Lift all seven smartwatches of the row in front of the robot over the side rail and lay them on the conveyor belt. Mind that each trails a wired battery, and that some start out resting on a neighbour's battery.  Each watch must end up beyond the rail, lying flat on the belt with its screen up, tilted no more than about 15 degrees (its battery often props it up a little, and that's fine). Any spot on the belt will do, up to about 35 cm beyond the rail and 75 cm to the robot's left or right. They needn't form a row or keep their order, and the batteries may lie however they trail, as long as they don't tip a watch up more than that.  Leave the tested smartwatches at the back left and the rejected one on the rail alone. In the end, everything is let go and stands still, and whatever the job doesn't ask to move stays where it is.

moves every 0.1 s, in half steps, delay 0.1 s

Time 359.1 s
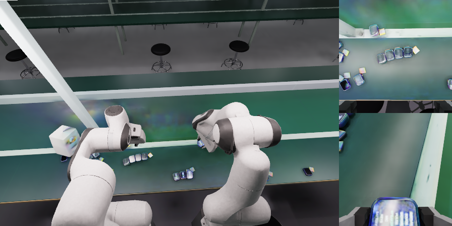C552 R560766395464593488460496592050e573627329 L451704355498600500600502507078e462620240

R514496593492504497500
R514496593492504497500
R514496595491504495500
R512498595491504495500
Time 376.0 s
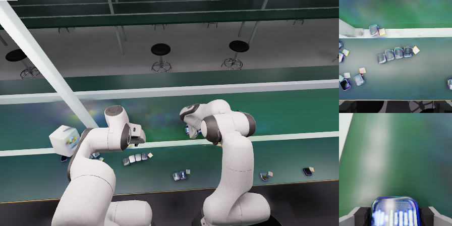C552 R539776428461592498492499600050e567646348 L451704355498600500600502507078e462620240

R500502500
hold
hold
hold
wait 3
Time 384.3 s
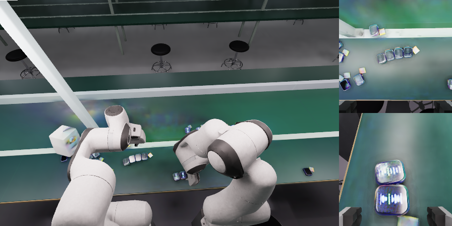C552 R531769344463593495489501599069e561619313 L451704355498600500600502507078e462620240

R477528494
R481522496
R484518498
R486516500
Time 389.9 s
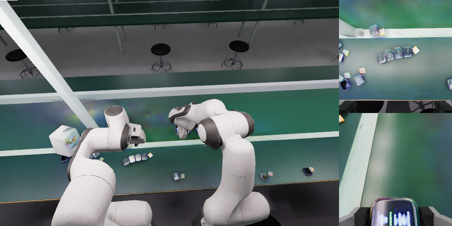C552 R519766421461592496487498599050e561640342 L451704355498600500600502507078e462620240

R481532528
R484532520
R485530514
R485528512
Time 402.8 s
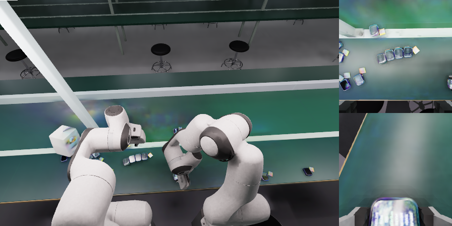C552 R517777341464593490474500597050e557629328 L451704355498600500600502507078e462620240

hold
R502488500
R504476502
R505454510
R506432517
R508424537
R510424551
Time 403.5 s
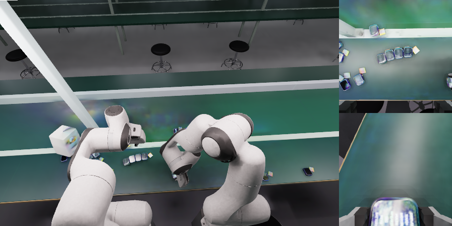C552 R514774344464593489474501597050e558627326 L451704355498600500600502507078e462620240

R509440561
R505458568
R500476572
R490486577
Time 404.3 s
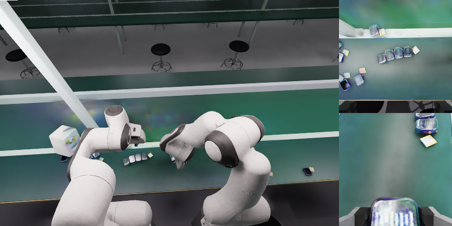C552 R511765369464593493474497597050e561624322 L451704355498600500600502507078e462620240

R462508578492500501500
R462508580492500499500
R465508582494500499500
R465506582494500499500
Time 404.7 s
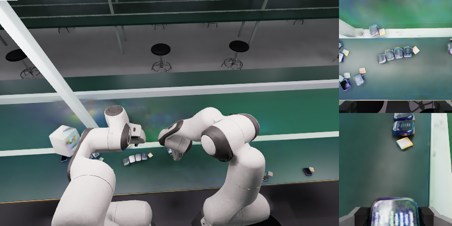C552 R506765382463593493474498597050e559628328 L451704355498600500600502507078e462620240

R465506582494500499500
R465504584494500499500
R467504586494502499500
R469504588494502499500
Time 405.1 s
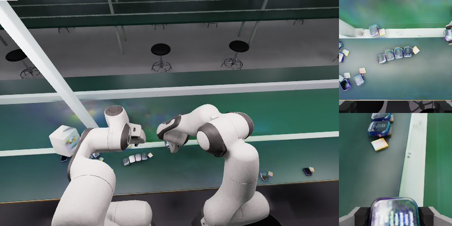C552 R502765395463593493474497597050e557633334 L451704355498600500600502507078e462620240

R471504588494500497500
R471504590494500497500
R473504589494500497500
R477506589494500497500
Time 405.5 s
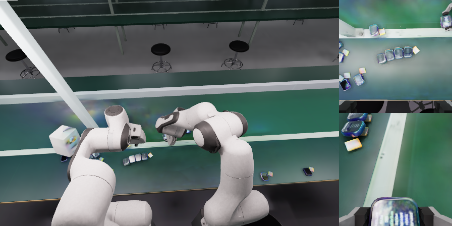C552 R497766409462592493475497597050e555639339 L451704355498600500600502507078e462620240

R485506564494500497500
R490516555494502497500
R495524545494502497500
R496528541493500495500
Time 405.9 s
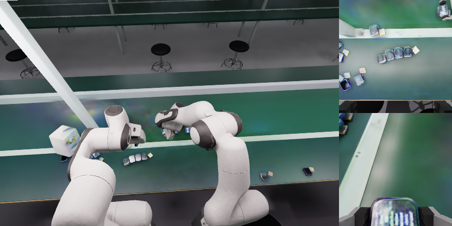C552 R495768419461592493475497597050e554645344 L451704355498600500600502507078e462620240

R497520530493500495500
R498520520493500495500
R499518512495502494500
R501516506495502494500
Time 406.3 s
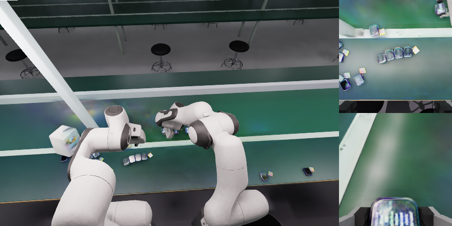C552 R494772424461592492474498597050e553650348 L451704355498600500600502507078e462620240

R502514504495502494500
R502506504495500494500
R503506506497500494500
R502506504
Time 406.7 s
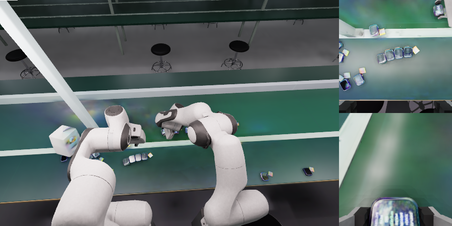C552 R494776424462592491474499597050e552653349 L451704355498600500600502507078e462620240

R504506504
R504506504
R504502504
R504502504
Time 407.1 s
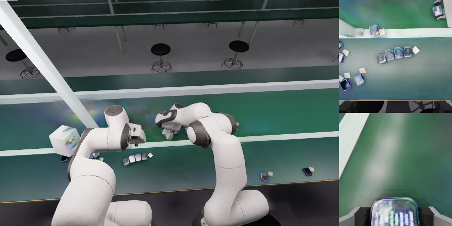C552 R494777424462592491474499597050e552654350 L451704355498600500600502507078e462620240

R504502504
R504502504
R504502504
R504502504
R504502502
hold
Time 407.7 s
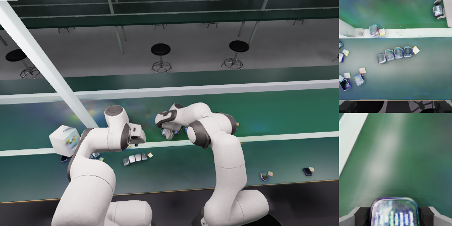C552 R494777424463592491474499597050e552654350 L451704355498600500600502507078e462620240

hold
hold
hold
R500498500
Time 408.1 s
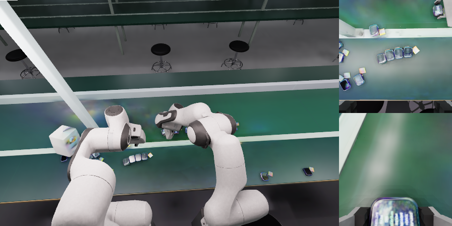C552 R494777425464593491475499597050e552654350 L451704355498600500600502507078e462620240

R500492502
R500488502498500502520
R500484502498500502520
R500470502498500502515
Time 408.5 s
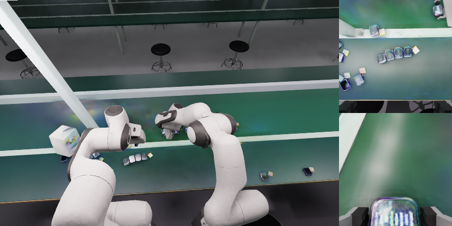C552 R494777425464593491475500597062e552654350 L451704355498600500600502507078e462620240

R500454500
R500434498
R501416492
R504404481
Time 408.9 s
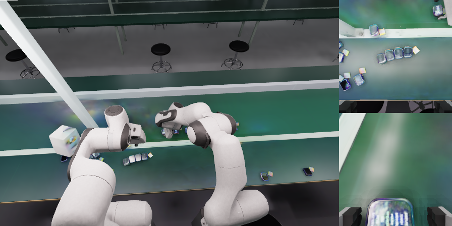C552 R494775426464593491475500597069e552653350 L451704355498600500600502507078e462620240

R507396473
R510404463
R513414454
R515436454
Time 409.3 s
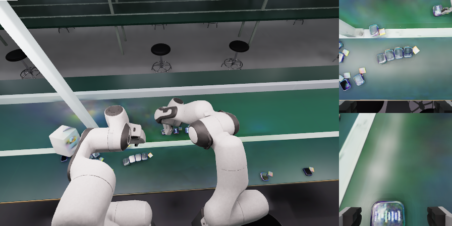C552 R493765426463593491475499597069e553649347 L451704355498600500600502507078e462620240

R514452458
R512466464
R511472469
R511472473
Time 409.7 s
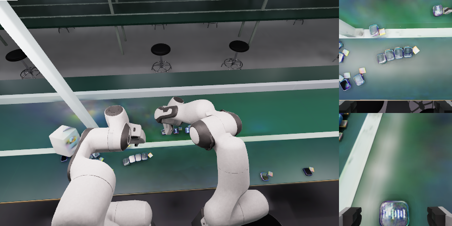C552 R493762424464593491475500597069e554645344 L451704355498600500600502507078e462620240

R509470475
R510472477
R508476481
R504486485
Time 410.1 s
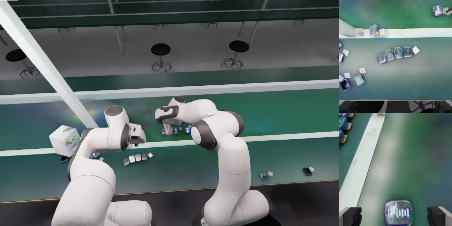C552 R494759422463593491475500597069e555643343 L451704355498600500600502507078e462620240

R501494492
hold
R496506502
R497506506
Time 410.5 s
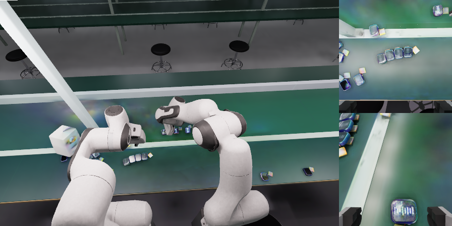C552 R495757420464593490474500597069e556640341 L451704355498600500600502507078e462620240

R495506507
R495506507
R495506507
R495506507
R495506507
R495506507
R495506507
R495504509
R497502506
R497500506
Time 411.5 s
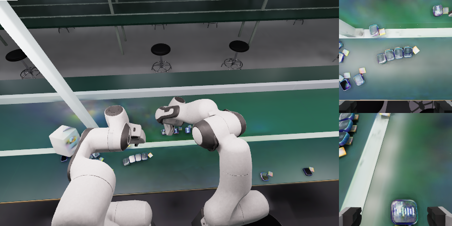C552 R495758421463593490475501597069e555641342 L451704355498600500600502507078e462620240

hold
hold
hold
hold
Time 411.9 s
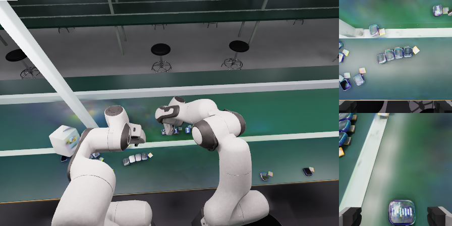C552 R495758421463592490475500597069e555641342 L451704355498600500600502507078e462620240

hold
hold
hold
hold
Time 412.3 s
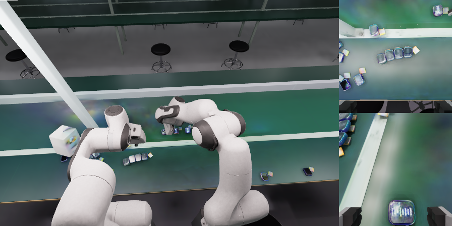C552 R495758421463592490475500597069e555641342 L451704355498600500600502507078e462620240

hold
hold
hold
hold
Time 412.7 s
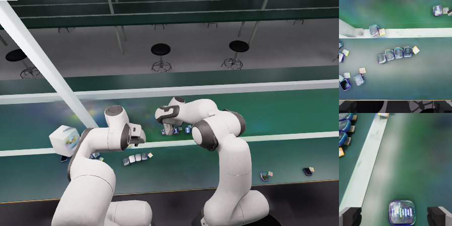C552 R494758421463592490475500597069e555641342 L451704355498600500600502507078e462620240

hold
hold
hold
hold
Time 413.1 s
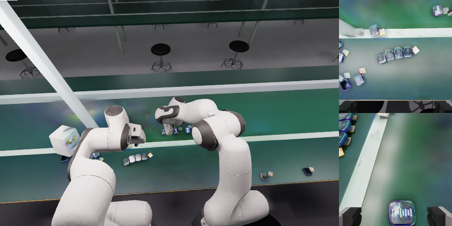C552 R494758421463592490475500597069e555641342 L451704355498600500600502507078e462620240

done
